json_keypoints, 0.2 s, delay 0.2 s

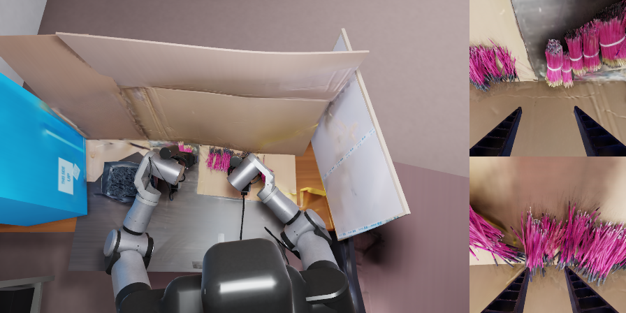R 496 -91 52, 34 -5 -94, 15 99 0, 46. L 529 149 131, 40 -11 -91, 25 97 -1, 70. Camera 124 -14 1261, 31 -3 -95, -12 -99 -1
{"right": {"points": [455.7, -85.1, 164.3, 491.1, -123.6, 51.5, 501.1, -58.7, 51.5]}, "left": {"points": [481.2, 161.9, 240.4, 539.6, 192.2, 130.5, 517.6, 105.2, 131.5]}}

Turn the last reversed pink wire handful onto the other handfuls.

{"right": {"points": [409.5, -151.3, 170.4, 444.6, -180.4, 54.3, 432.6, -113.5, 53.8]}, "left": {"points": [481.2, 161.9, 240.4, 539.6, 192.1, 130.5, 517.6, 105.1, 131.5]}}
